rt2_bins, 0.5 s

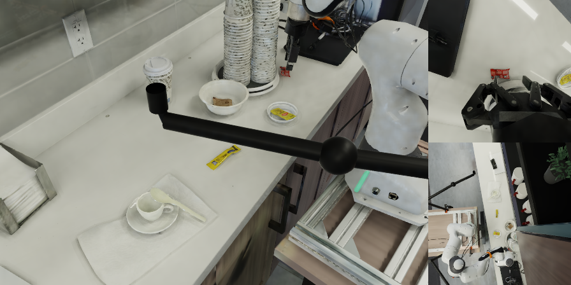R 441 -286 50, 4 8 -100, -59 81 4, 71. Camera -125 732 729, 49 -55 -68, -75 -66 -2

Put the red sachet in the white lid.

0 128 128 128 128 127 128 49
